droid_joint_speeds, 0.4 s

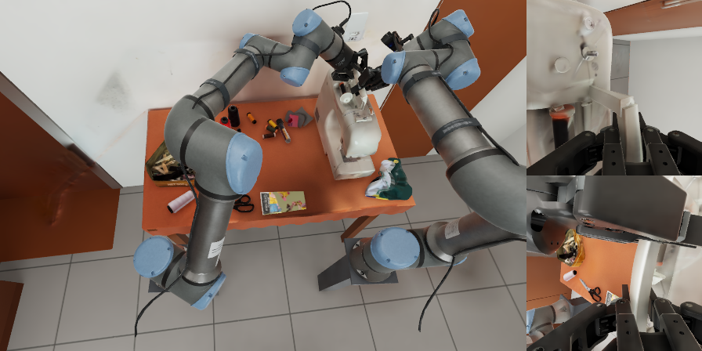R joints -87 -89 -101 -76 130 -10, 489 -292 350, 4 64 -77, 24 -75 -62, 19. L joints -120 -125 -63 -51 53 -48, 563 -323 342, 4 -73 -68, 8 -68 73, 19. Camera -166 40 1037, 45 -2 -89, -4 -100 0

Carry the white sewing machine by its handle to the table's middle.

[0.13, 0.19, -0.22, 0.37, -0.07, 0.53, 1.00, 0.05, 0.06, 0.01, -0.31, -0.15, 0.40, 1.00]
